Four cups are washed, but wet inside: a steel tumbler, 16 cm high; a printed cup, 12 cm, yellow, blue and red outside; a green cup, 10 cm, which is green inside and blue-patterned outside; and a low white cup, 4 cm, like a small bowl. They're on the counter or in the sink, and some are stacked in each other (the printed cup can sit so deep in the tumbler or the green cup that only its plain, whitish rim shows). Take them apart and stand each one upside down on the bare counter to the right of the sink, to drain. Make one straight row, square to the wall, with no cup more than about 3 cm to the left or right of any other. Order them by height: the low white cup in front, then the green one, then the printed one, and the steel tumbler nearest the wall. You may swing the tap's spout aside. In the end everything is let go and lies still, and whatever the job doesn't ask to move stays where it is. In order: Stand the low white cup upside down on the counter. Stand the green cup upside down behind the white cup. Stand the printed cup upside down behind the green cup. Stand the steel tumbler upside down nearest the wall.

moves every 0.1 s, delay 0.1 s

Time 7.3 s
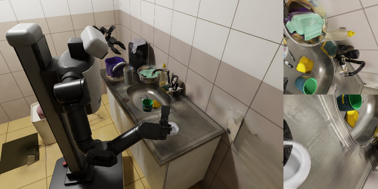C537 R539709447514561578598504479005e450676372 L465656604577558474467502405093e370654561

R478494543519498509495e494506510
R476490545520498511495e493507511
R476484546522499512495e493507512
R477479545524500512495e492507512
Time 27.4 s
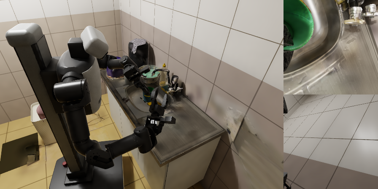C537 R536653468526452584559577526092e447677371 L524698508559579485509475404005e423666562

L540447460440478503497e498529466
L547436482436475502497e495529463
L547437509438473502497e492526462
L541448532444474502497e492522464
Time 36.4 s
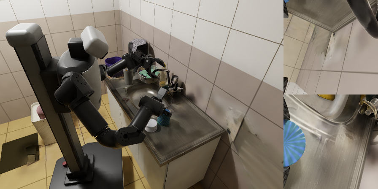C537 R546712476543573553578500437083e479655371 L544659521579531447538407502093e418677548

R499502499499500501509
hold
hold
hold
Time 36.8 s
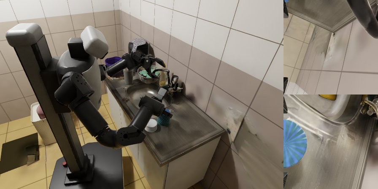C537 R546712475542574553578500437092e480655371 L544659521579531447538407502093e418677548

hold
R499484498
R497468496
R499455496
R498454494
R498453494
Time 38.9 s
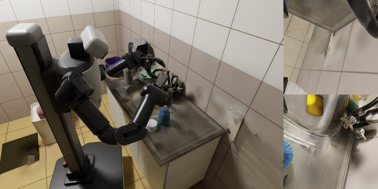C537 R536687481533570563577519440092e482652371 L544659521579531447538407502093e418677548

R453489567531501530500e485528516
R461480564534504533500e481530518
R472473556535507535500e478531518
R489473543533511535500e476529517
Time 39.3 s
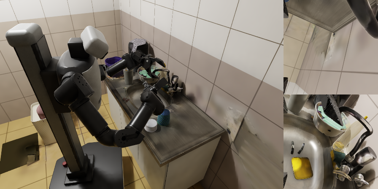C537 R519676509509537593546581464092e474664378 L544659521579531447538407502093e418677548

R503478530529513533500e476526517
R512487519523513529500e478522515
R515494510517511522500e483516512
R511498504510507513500e489509507
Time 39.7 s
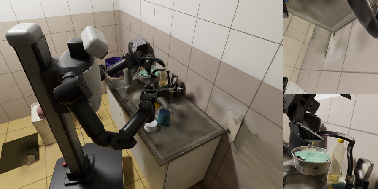C537 R523671516515513598510598485092e468671382 L544659521579531447538407502093e418677548

R505500501504503505500e496504504
R502498501
R502498501
R502498501
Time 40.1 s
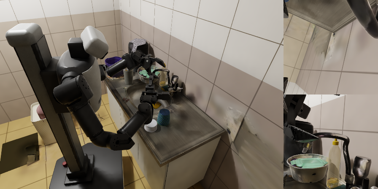C537 R524671517517511598505599488092e466672383 L544659521579531447538407502093e418677549

R502498500
R502498500
R501498500
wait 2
L492502508504500499500e492499503
L471506527515500497500e475496512
L447512547530501496500e455489523
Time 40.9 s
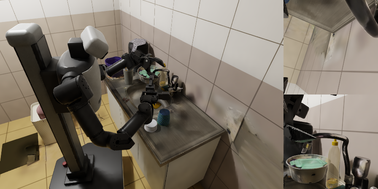C537 R524671517517511598505599488092e466672384 L539659525579534449536407493093e413675551

L431515557541503498500e444479530
L428514554545505500500e445472531
L438511542541506501500e454472525
L459508526528505502500e471479515
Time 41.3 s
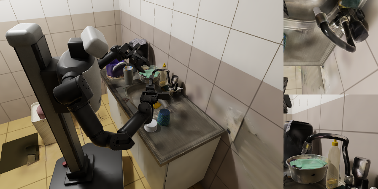C537 R524671517517511598505599488092e466672384 L512665544577557471532427440093e396668560

L482504511512502502500e488490507
L496502503
L499501500
hold
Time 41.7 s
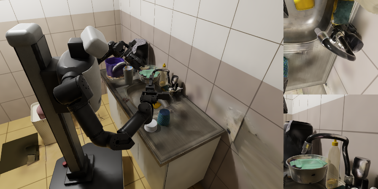C537 R524671517517511598505599488092e466672384 L507666547575562476532434432093e389663564

hold
L494510513504499502500e494496502
L477529546514496509500e482485508
L454546585524493517500e470471515
L434547610531493523500e466459519
L424534612532494525500e470454519
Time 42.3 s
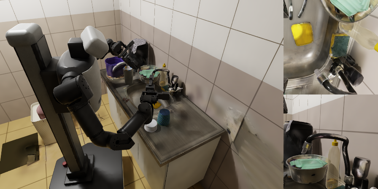C537 R524671517517511598505599488092e466672384 L490681575561580502547466419093e382654568

L431516594528497523500e478458516
L453504561518498515500e488471511
L481500526507499506500e495487505
L495500505
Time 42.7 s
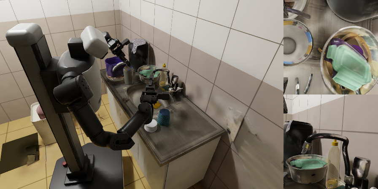C537 R524671517517511598505599488092e466672384 L471685601541587526554500416093e375643572

hold
hold
hold
hold
L500506502500500500460
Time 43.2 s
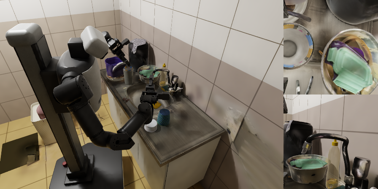C537 R524671517517511598505599488092e466672384 L471685601541587526554500416093e375642572

L502512504500500500460
L502515503499500500460
L503515502499500500460e499498500
L504515502499500500460e498496501
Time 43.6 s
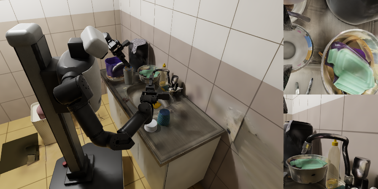C537 R524671517517511598505599488092e466672384 L472690603542587526554499416047e376644572

L503514502500500501460
L503514501500500501467
L505514501500500500482
L505513501
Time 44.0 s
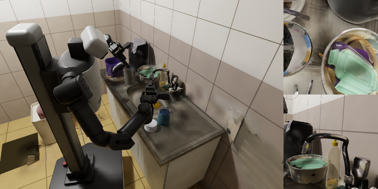C537 R524671517517511598505599488092e466672384 L473696604541587527554501416000e376643572

L504514501e499497501
L504514502e498495502
L502514502
L503515501
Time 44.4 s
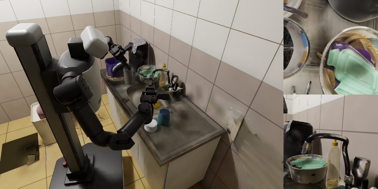C537 R524671517517511598505599488092e466672384 L475701605541587527554500416000e376644572

L504515502
L503510501
L501505500499500500540
L501501500499500500540
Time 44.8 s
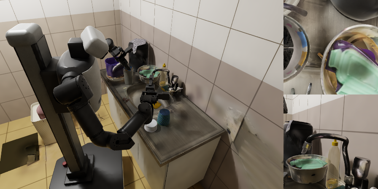C537 R524671517517511598505599488092e466672384 L476704606541587526554500416006e377644572

L501501500500500500535
L500501500500500500532
L500501500500500500532
L500501499500499500532
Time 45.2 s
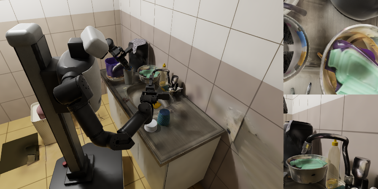C537 R524671517517511598505599488092e466672384 L476704606541587526554500416010e377644572

L500494499500499500532
L500487499500500500532
L501471501500501500532
L501460501500500500531
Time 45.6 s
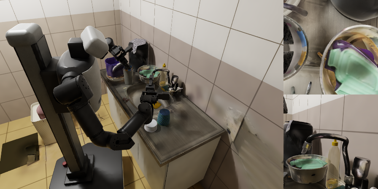C537 R524671517517511598505599488092e466672384 L476697605541588525554499416011e377641574

L501456504501500499531
L500458504502500500531
L500457504501500500531e502474511
L501457503501500499531
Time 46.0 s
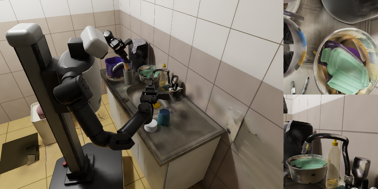C537 R524671517517511598505599488092e466672384 L476682604541588524553499415011e378635577

L501457505502499500531
L501457503501499500531
L502456503501500500531
L501457503501500500531
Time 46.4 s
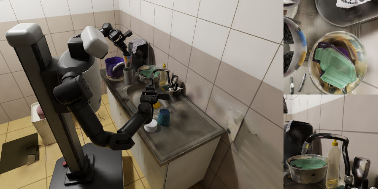C537 R524671517517511598505599488092e466672384 L476665605540588525554500416011e380626581

L501474502501500499531e501480504
L501491502501500499531e497488501
L499499501500500501531
L500499500500500500531
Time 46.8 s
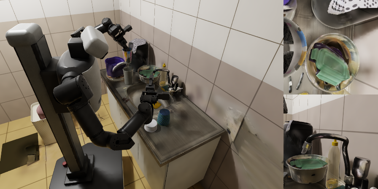C537 R524671517517511598505599488092e466672384 L476659606541588526554500416011e380621582

L500499500500500500531
L500499500500500500531
L501499500500500500531
L500500500500500500531
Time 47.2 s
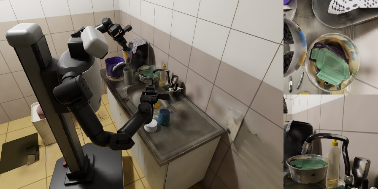C537 R524671517517511598505599488092e466672384 L476659606541587526554500416011e380621582

L500500500500500500531
L500503498498499500531e499501499
L501512491493499498531e496506498
L502524480486498497531e492512495
L504533471479496495531e489519492
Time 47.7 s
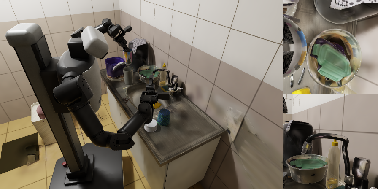C537 R524671517517511598505599488092e466672384 L477665600544589514555486418011e378625580

L509537460473495492531e488524489
L514539452469493490531e487530486
L520536445466493488531e488535483
L526530439463493486531e491539480
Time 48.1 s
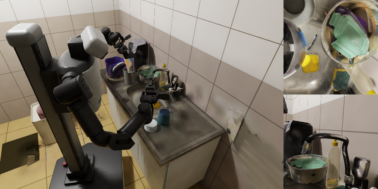C537 R524671517517511598505599488092e466672384 L484677583557581485556448435011e374634575

L532522438461491484531e494542477
L537513439460491483531e497543474
L539505440461491483531e502543473
L541498445463490483531e505541471
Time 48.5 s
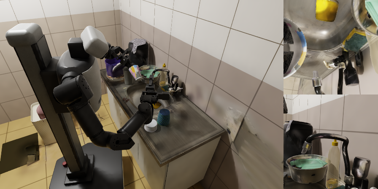C537 R524671517517511598505599488092e466672384 L499681560578546458543411482011e373650566

L539492450466491484531e507539471
L535489455470492485531e510534472
L530487462473493487531e511529475
L524488468478495490531e511523479
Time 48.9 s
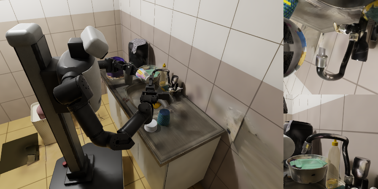C537 R524671517517511598505599488092e466672384 L514677543590508457521406527011e376663556

L518490477484496493531e509517484
L511494486491497496531e506510490
L504497493496499498531e503505495
L501497497499500499531
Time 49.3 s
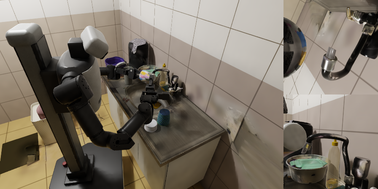C537 R524671517517511598505599488092e466672384 L519675537592496461513410541011e378668551

L501498499500500499531
L501499499500500499531
L501499499500500500531
L500499499500500500531
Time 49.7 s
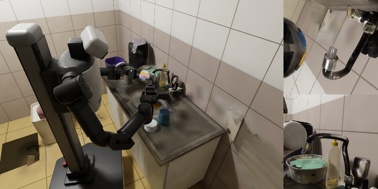C537 R524671517517511598505599488092e466672384 L519674537592495461513410541011e379669550

L500498499500500499531
L500500500500500500531
L500501500500500500531
L500500500500500500531
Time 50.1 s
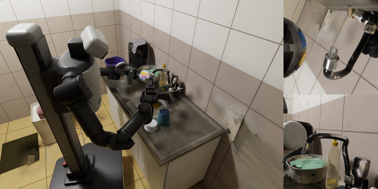C537 R524671517517511598505599488092e467672384 L519674537592495461512410541011e379669550

L500500500500500500531
L500500500500500500531
R501497505497498498500 L500500500500500500531
R502494510493497495500 L500500500500500500531
R502493508495497496500 L500500500500500500531
R501493508495497496500 L500500500500500500531
R503495510493497495500 L500500500500500500531
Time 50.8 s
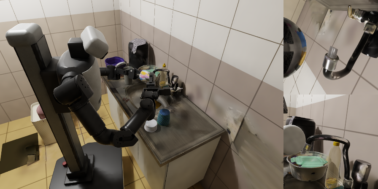C537 R525668520513519597513597479092e471669387 L519674537592495461512410541011e379669550

R501493509496497496500 L500500500500500500531
R500499509 L500500500500500500531
R497506511 L500500500500500500531
R496505514e505497506 L500500500500500500531
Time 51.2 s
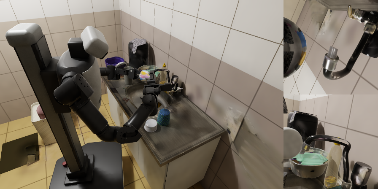C537 R525668524512521597515596477092e474667389 L519674537592495461512410541011e379669550

R496505514e505496505 L500500500500500500531
R497504509 L500500500500500500531
R497504509 L500500500500500500531
R498504512 L500500500500500500531
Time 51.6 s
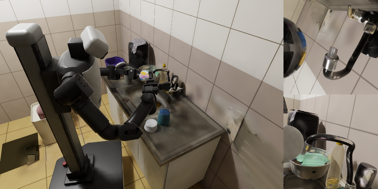C537 R524669528512521597515596477092e475667392 L519674537592495461512410541011e379669550

R497503510 L500500500500500500531
R498502504500500500460 L500500500500500500531
R501501501500501500460e504496497 L500500500500500500531
R500501500500500500460e504496497 L500500500500500500531
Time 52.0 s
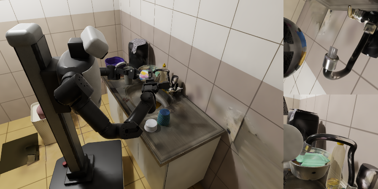C537 R523669531513521597515596477071e476667393 L519674537592495461512410541011e379669550

R498501499499499500460 L500500500500500500531
R498501500500499500460 L500501500500500500531
R499501501500500500460 L500501501500500500531
R499501501500500500460 L500500501500500500531
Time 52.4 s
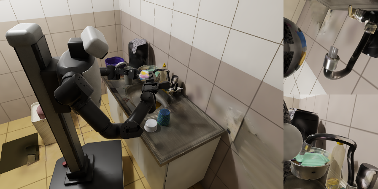C537 R523670531512521597515596477061e476666393 L519674537592495461512410541011e379669550

L500500500500500500496
hold
hold
hold
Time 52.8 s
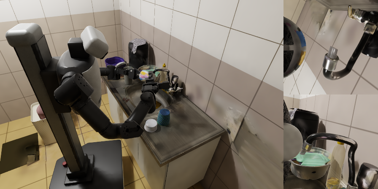C537 R523670531512521597515596477061e476666393 L519674537592495461512410541006e379669550

hold
hold
R500500500
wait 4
R501498498 L499498501
R503495496 L498496503
R506489493 L496493506
R508484492 L494491508
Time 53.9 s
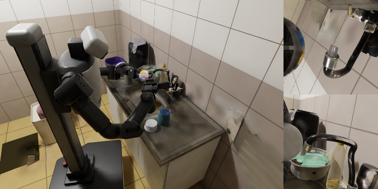C537 R523668530512521597515596477061e477665392 L518673538592495461512410542005e378668551

R509480491 L492488509
R510479490e511487490 L491488510
R511478489e512486490 L491487510500500500540
R510479489 L491488510500500501540
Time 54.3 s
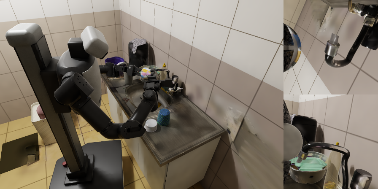C537 R527660526512521597515596477061e480662389 L515668542592494461512410542014e375666552

R507485491 L492491508500500500540
R507491492 L494494507501500500540
R504497496 L497497504500500500540
R503499498 L499499502500500500538
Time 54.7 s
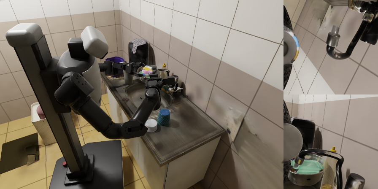C537 R529656523512521597515596477061e482660387 L513665545592495461512410542069e373664553

L499500500500500500524
L499500500500500500512
hold
hold
